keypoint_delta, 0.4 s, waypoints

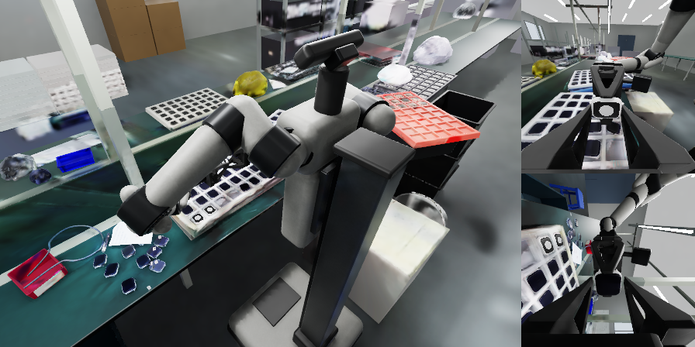R -130 584 764, -73 0 -68, 0 -100 0, 49. L -137 586 757, 72 1 69, 69 0 -72, 44. Camera 791, 0 64 77, 100 0 0

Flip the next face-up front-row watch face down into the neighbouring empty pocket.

R530489521507532506492524497 L496484493469534528530534465
